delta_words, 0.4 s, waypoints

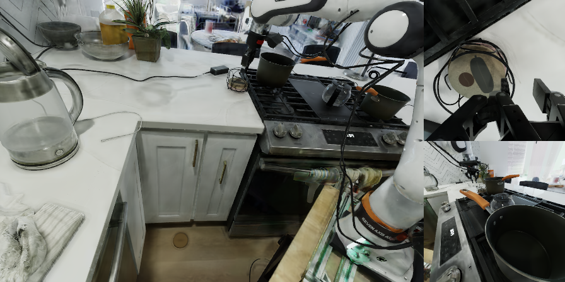R 202 335 960, -9 99 7, -46 2 -89, 30. Camera 465, 9 63 77, 99 -14 0

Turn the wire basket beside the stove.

R left 18 down 6 away 9 tipnear 1 ccw 4 open 1
